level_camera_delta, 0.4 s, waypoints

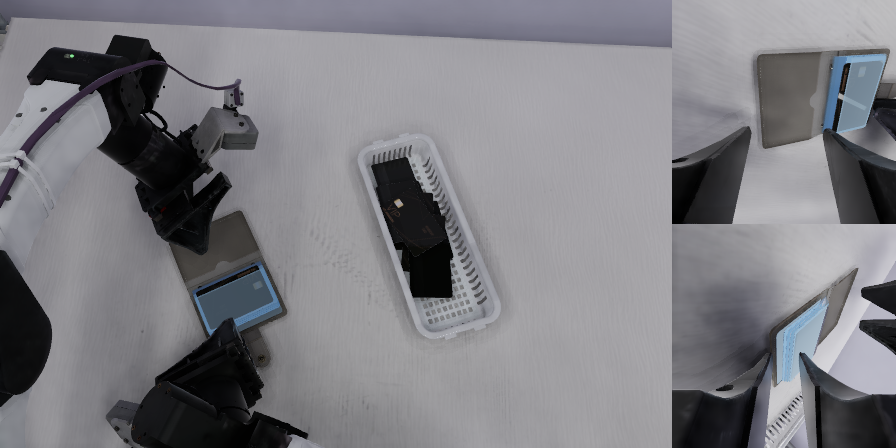R -129 731 152, -35 66 67, -32 -75 58, 27. L -178 707 293, 48 87 -14, 43 -37 -83, 70. Camera 752, 0 92 38, 100 0 0

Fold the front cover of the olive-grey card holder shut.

R504504500499502499501 L500519486503500501501
